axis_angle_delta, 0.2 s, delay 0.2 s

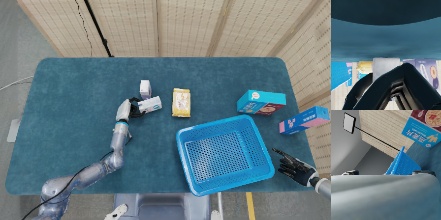R 329 -469 119, 69 71 17, 43 -21 -88, 99, tips -12 72 137, -19 157 139, -24 80 87, -36 83 68, -53 81 63. L 558 99 31, 35 -85 -40, 92 38 1, 38, tips 2 92 120, 19 125 141, 23 76 89, 35 81 71, 51 82 61. Camera 220 -12 840, 38 0 -93, 2 -100 1

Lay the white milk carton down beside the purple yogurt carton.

right position: -1.8 0.6 -1.5; rotation: 0.84 0.15 -0.52 18.3; gripper: 10.5; thumb: 0.0 0.1 0.0; index: 0.0 -0.1 0.0
left position: -0.2 -0.3 -0.2; rotation: -0.44 0.73 -0.53 0.7; gripper: 0.0; thumb: 0.0 0.0 0.0; index: 0.0 0.1 0.0
